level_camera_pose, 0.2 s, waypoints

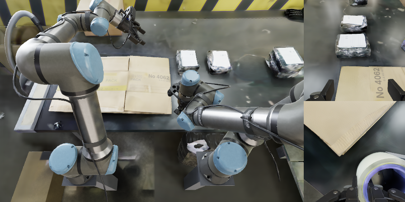R 162 899 467, 0 100 0, 70 0 71, 17. L -48 681 832, 74 68 2, 2 1 -100, 88. Camera 940, -1 86 52, 100 1 0
R541725367500600500570500571017 L488670458574568502502501400088

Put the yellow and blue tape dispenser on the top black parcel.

R540724367500600501571500571000
